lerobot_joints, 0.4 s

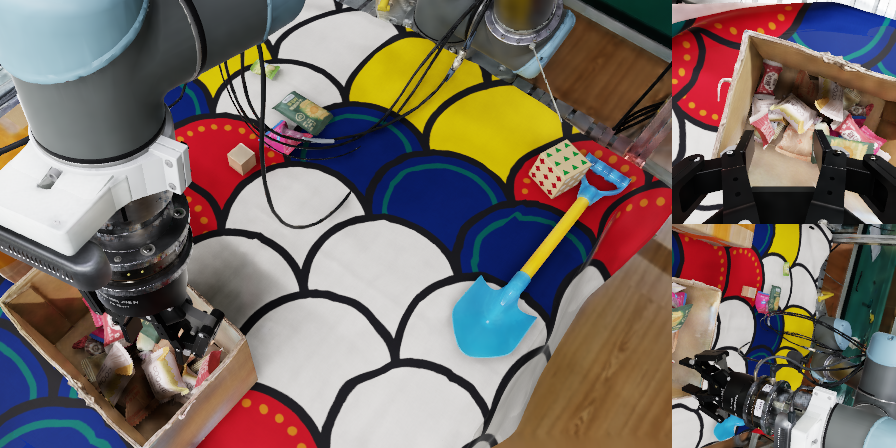R joints -2 -63 61 -97 -88 -16, 739 94 181, 17 2 -99, 28 -96 2, 54. Camera 784 327 744, -41 -28 -87, -62 79 4
{"j1.pos": -2.3, "j2.pos": -62.8, "j3.pos": 61.0, "j4.pos": -97.1, "j5.pos": -87.8, "j6.pos": -16.4, "grip.pos": 61}

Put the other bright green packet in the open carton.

{"j1.pos": -6.6, "j2.pos": -72.9, "j3.pos": 70.5, "j4.pos": -95.5, "j5.pos": -87.0, "j6.pos": -4.0, "grip.pos": 62}
